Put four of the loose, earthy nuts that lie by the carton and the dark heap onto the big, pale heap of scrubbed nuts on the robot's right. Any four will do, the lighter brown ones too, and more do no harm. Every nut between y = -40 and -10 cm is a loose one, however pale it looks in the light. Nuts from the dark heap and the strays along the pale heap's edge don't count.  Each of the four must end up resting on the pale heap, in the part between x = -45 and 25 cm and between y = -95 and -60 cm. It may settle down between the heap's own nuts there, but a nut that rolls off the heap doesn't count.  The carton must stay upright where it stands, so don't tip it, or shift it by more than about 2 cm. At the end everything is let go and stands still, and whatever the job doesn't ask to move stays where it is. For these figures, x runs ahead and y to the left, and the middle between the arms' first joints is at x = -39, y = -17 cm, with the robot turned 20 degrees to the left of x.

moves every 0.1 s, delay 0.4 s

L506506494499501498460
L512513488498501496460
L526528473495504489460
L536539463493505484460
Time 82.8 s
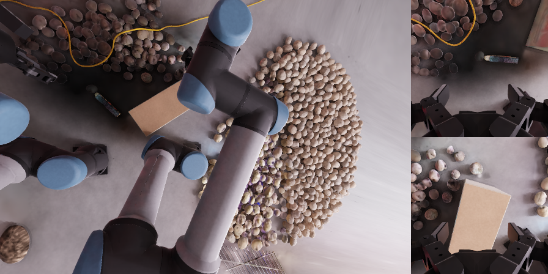C604 R525641292498600497575500434085 L411639291502600500575499434085

L545548454490508477460
L547549453489509474460
L547550452488511472474
L547551452487511472488
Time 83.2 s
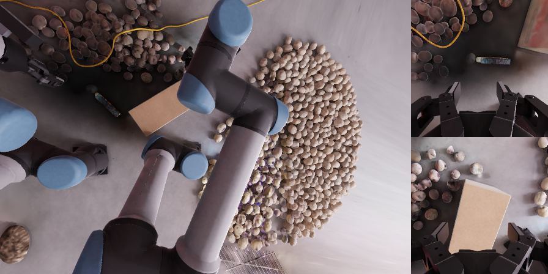C604 R525641292498600497575500434085 L419647284513599495572487431040

L546554457488510473500
L546557461488509475500
L542560474492506482500
L537562484494504489499
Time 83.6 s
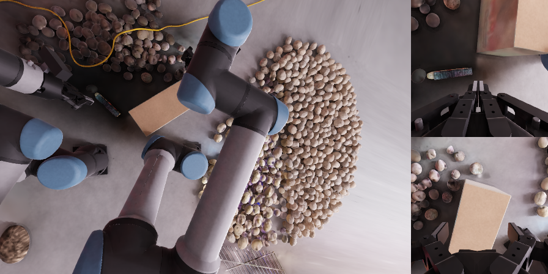C604 R525641292498600497575500434085 L437664268544587479553456427001

L528554496497502496499
L521546499
L513528503
L508519503
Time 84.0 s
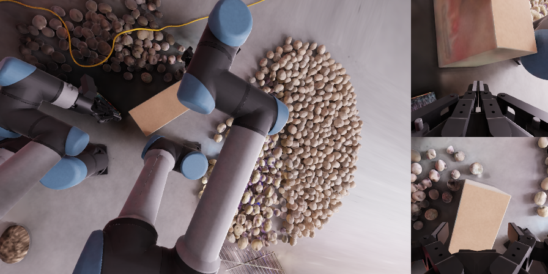C604 R525641292498600497575500434085 L453684258562571467533438429001

L503506505
L501503506
L499499507
L498499508
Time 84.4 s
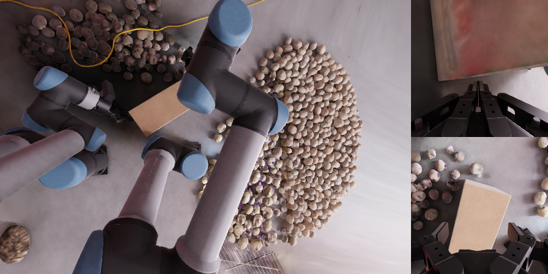C604 R525641292498600497575500434085 L459696259562570465531436430001

L498498508
L498498508
L499498508
L499498509
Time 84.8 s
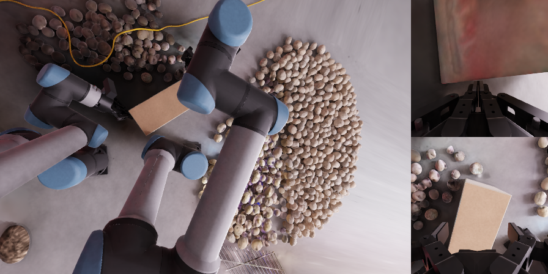C604 R525641292498600497575500434085 L459697262562570464532436430001

L499498509
L498498508
L499499505
L499500502
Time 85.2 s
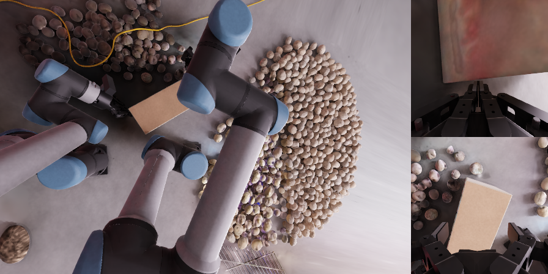C604 R525641292498600497575500434085 L459696265562570464532436430001

hold
hold
hold
R499504509500500500478 L499500502
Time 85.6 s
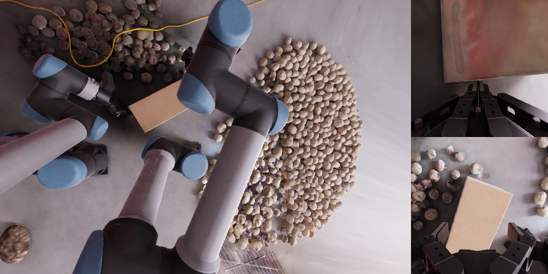C604 R525641292498600497575500434085 L459695267562570464532436430001

R498509518500500500478 L499500504
R494521539500503500479 L499499506
R491530553500506500494 L499499505
R483540563501513499500 L499499505
R479545561501517499500 L498499504
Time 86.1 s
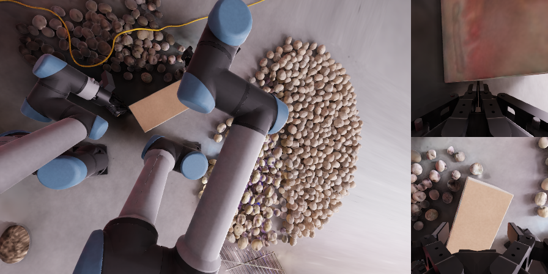C604 R524642295498600497575500434069 L459695268562570464532436430001

R471550555501521499500 L492495504
R468554551501521499500 L485490503
R468558542501519499500 L470478505501499501499
R472561537501517499500 L459469507502499503499
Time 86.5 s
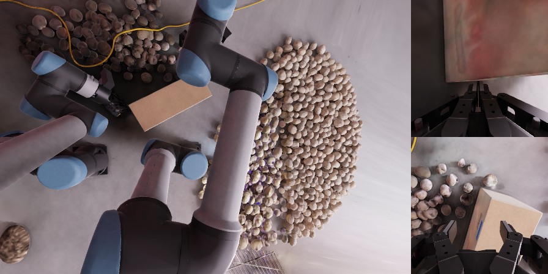C604 R519655315499600499566500425063 L458695269562570464532436430001

R481557523500510500500 L452457513505496510540
R488552514500505500500 L453451517507494516540
R495538504 L455446521510492523540
R497528501 L457445523511491526540
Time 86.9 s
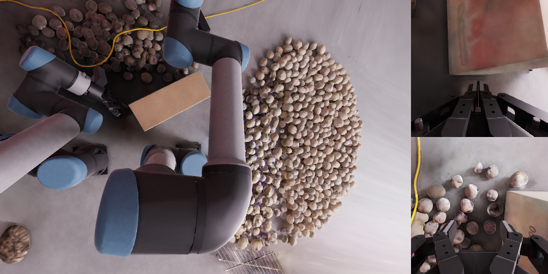C604 R509675331500600500546500411063 L449688271561571465533437430001

R499513499 L459444524512490528540
R499507499 L461444525512490528540
L463445524511491525535
L465448523510492523523
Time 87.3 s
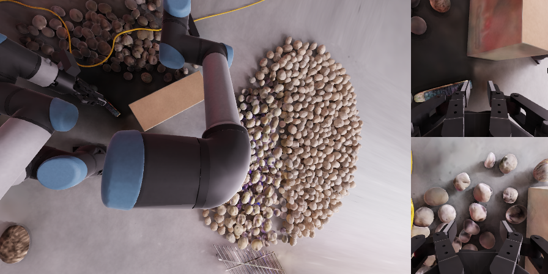C604 R506690335500600501542501409063 L433670278544587478553455428039

L471456518507494517512
L476464515506496513500
L485476510503498507500
L489483507502498505500
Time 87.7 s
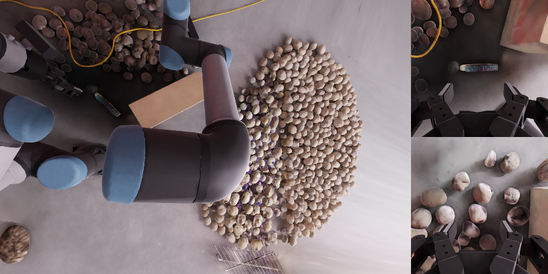C604 R506692335500600500542500409063 L420653286518598493570482431079

L495493502
L497497500
hold
hold
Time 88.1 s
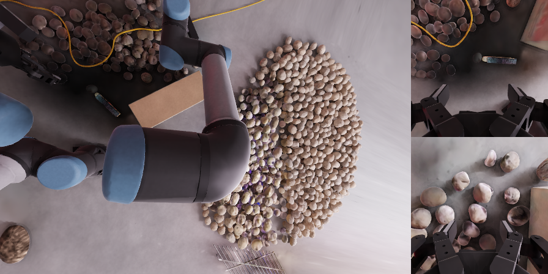C604 R505692335500600500542500409063 L412640291503600500575498434085

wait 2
R500508500500500500494
R500517501500500500494
R500530501500500500494
R500536502
R500535501
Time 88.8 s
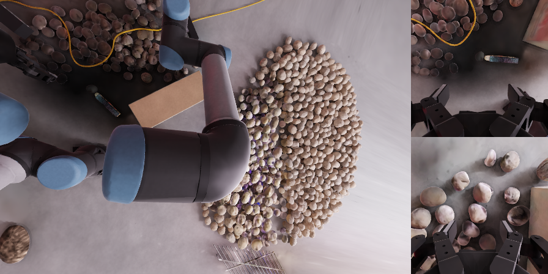C604 R505692335500600500542500409063 L411639291501600500575499434085

R500530501
R500520500
R500514500
R500506500500500500460
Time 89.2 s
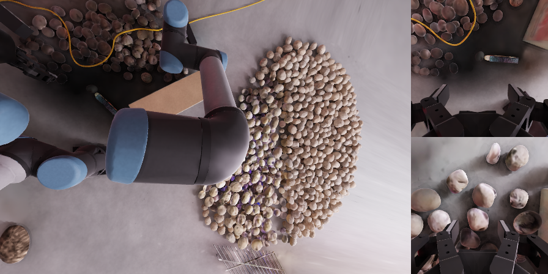C604 R505704335500600500542500409057 L411639291501600500575499434085

R500503500500500500460
R500501500500500500460
R500500500500500500460
R500500500500500500464
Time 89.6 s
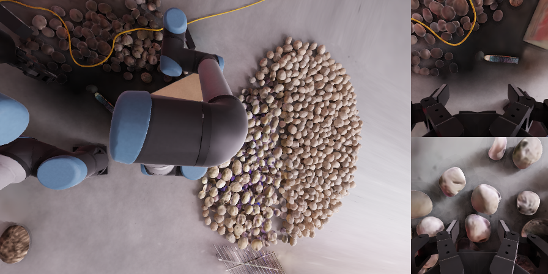C604 R505710335500600500542500409056 L411639291501600500575499434085

R500500500500500500464
R500490500500500500464
R500479500
R504455500
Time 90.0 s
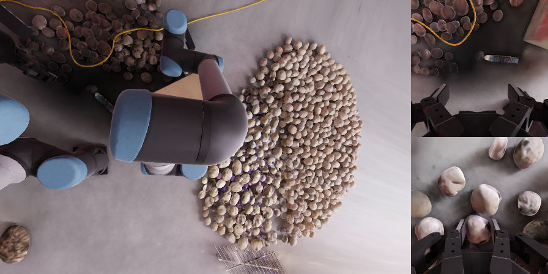C604 R505710335500600500542500409036 L411639291501600500575499434085

R508438500
R525429499501502500490
R538432497501504500490
R557444495500507500490
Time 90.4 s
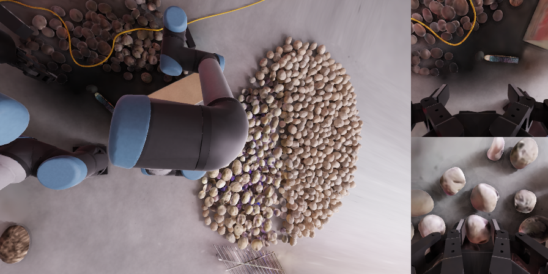C604 R505704335500600499542500409036 L411639291501600500575499434085

R564453494500509500490
R573467493501511500490
R576473492501511499490
R578479490501512499490
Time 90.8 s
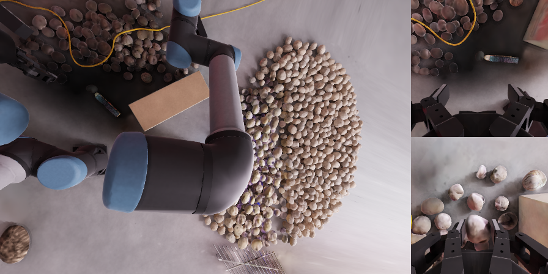C604 R517681334500600499538500408036 L411639291501600500575499434085

R578480488500512500490
R578482484501513500490
R577482482501512500490
R576482479501512499490
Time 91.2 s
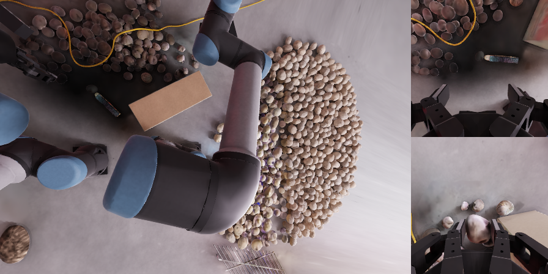C604 R543671331500600499525499403036 L411639291501600500575499434085

R576481478500512500490
R575482475500511500490
R575483474500511500490
R574483473501509499490
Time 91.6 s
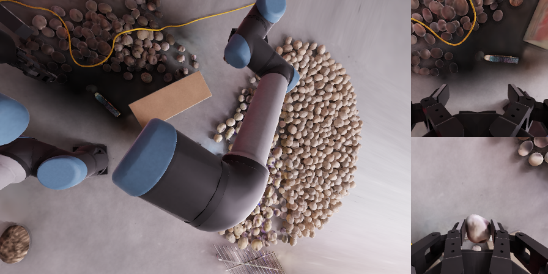C604 R568667326500600500511500401036 L411639291501600500575499434085

R574483472501508500490
R572484471500504500490
R571484471
R561486475
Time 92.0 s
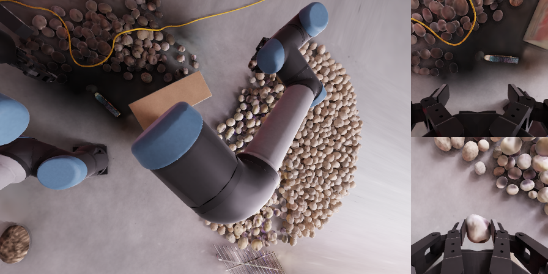C604 R598660316500600500495500400036 L411639291501600500575499434085

R552488478
R535492485
R525494489
R512496494
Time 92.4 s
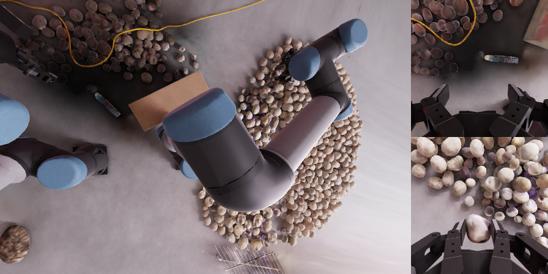C604 R623655306500600500492500400036 L411639291501600500575499434085

R506498497
R502499499
R501498499
R501498499
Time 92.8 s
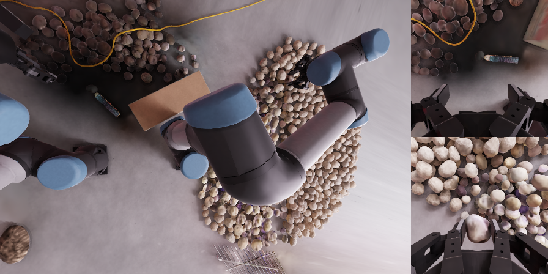C604 R633653302500600500492500400036 L411639291501600500575499434085

R501498499
R501498500
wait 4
R504505492
R508510484
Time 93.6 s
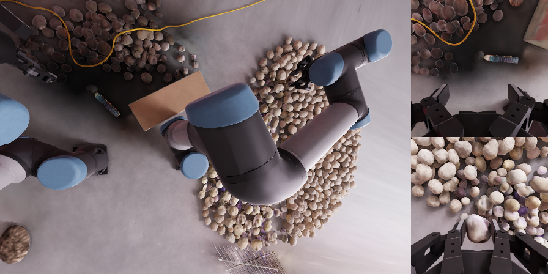C604 R633653302500600500492500400036 L411639291501600500575499434085

R513518472
R515522467
R513520471
R509514480
R504506491
R501503496
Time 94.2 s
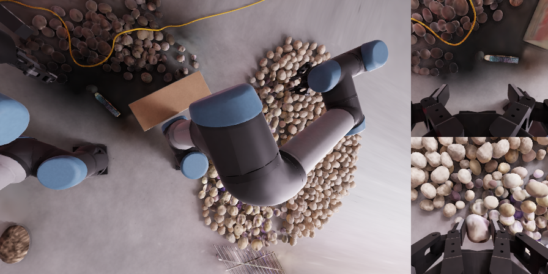C604 R637658294500600500492500400036 L411639291501600500575499434085

hold
hold
hold
hold
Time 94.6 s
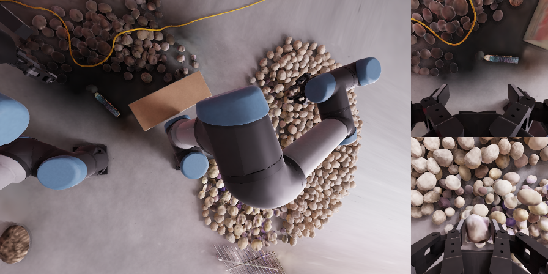C604 R639661289500600500492500400036 L411639291501600500575499434085

R506508497
R512515494
R524531489501497500490
R531541486501493500490
R535550484500487500490
R534551484499485500490
R530552485500485501490
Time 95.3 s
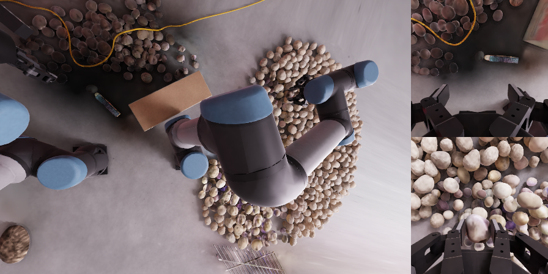C604 R643666287500600500493500400036 L411639291501600500575499434085

R527552486500487501490
R518546490500492501490
R512541494499496500490
R504529497
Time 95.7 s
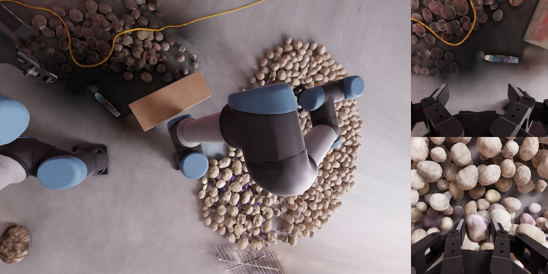C604 R654681283501600500507500400036 L411639291501600500575499434085

R502522498
R500511499
R500507499
R499503499
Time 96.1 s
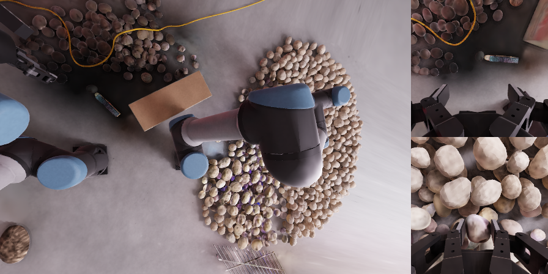C604 R661697279501600500517500401036 L411639291501600500575499434085

R499503500
R500502500
hold
hold
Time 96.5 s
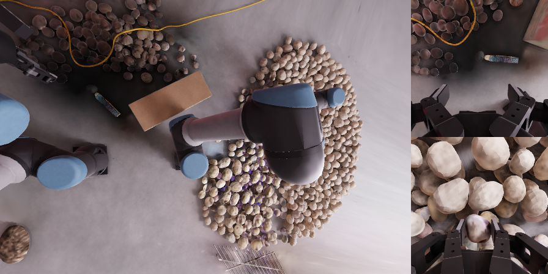C604 R661700279501600500517500401036 L411639291501600500575499434085

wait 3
R500500500500500500514
R500499500500500500514
R500498500500500500514
R500497500500500500509
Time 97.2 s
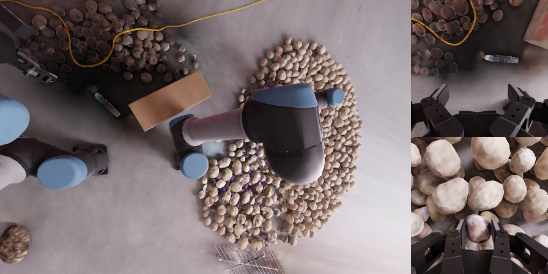C604 R661700279500600500517500401036 L411639291501600500575499434085

R500489500
R500480500
R491462510
R482450519
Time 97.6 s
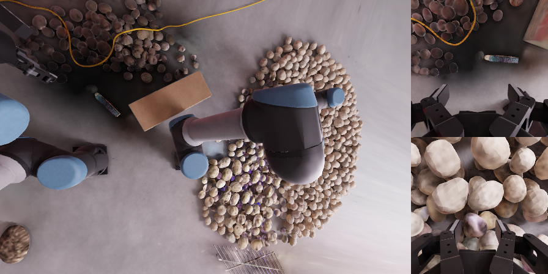C604 R661700279500600500517500401050 L411639291501600500575499434085

R466454537501498499500
R457467547501496499500
R446483553501492500515
R442488550500490500515
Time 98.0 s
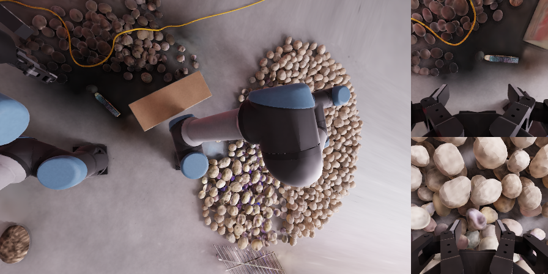C604 R658690282500600500517500401050 L411639291501600500575499434085

R436493543500488500514
R433493539500488499500
R429494533500486500500
R428493531500485500500
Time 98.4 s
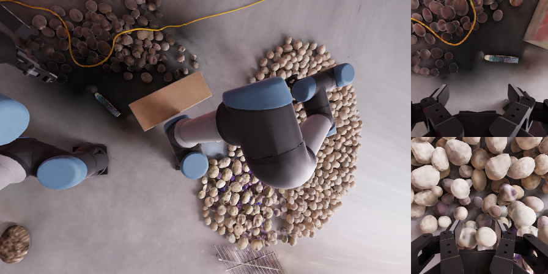C604 R643682296500600500523500403056 L411639291501600500575499434085

R427493527500484500500
R426494525501484499500
R425494523501484500500
R425494522500484500500
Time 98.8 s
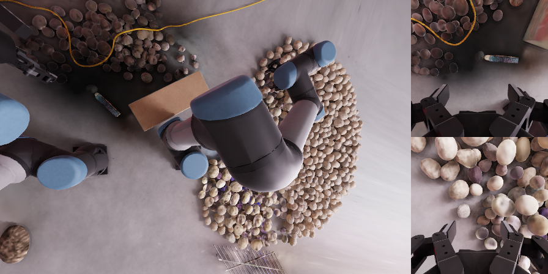C604 R616680311499600500541500409064 L411639291501600500575499434085

R425494521500484500500
R425495519500484499500
R424494518501485500500
R424494518500486500500
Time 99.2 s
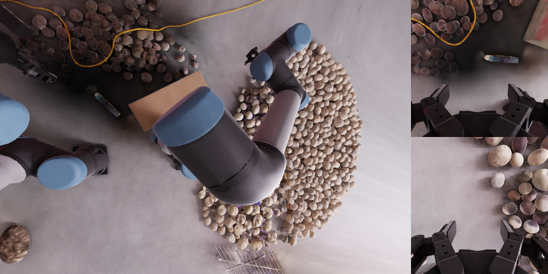C604 R590678320499600500558500419064 L411639291501600500575499434085

R424495518500487500500
R424496518500488500500
R424500518501490500500
R424503518501492500500
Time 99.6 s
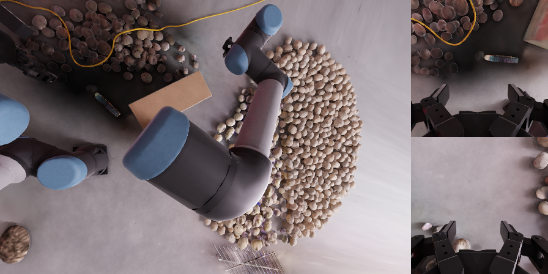C604 R563676326500600500572500431064 L411639291501600500575499434085

R429515517500496500500
R435524516
R456535511
R474539507
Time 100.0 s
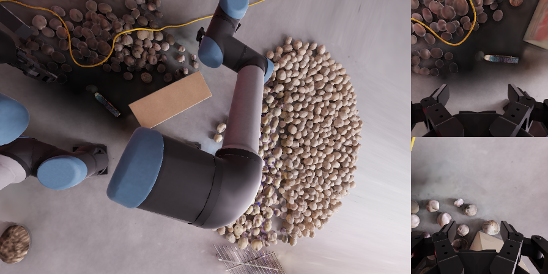C604 R535677333500600500581500441064 L411639291501600500575499434085

R491534502
R495525501
R498512499
R499505499
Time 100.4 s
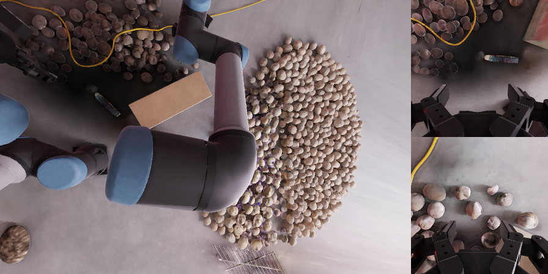C604 R518687337500600500582500442064 L411639291501600500575499434085

hold
hold
hold
R498508500
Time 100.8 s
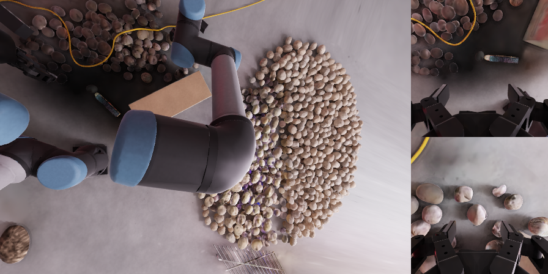C604 R517693337500600500582500442064 L411639291501600500575499434085

R498516501
R497528501
R498533501
R498533500
R499528500
R499519499
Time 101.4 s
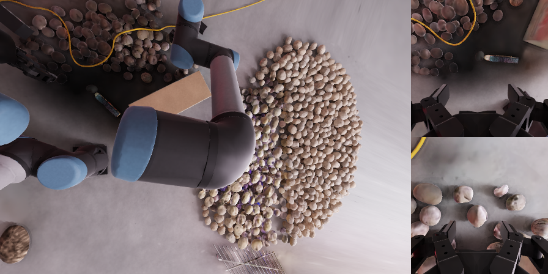C604 R517698338500600500582500442064 L411639291501600500575499434085

R499513499
R499507499500500500460
R499504499500500500460
R499502499500500500460
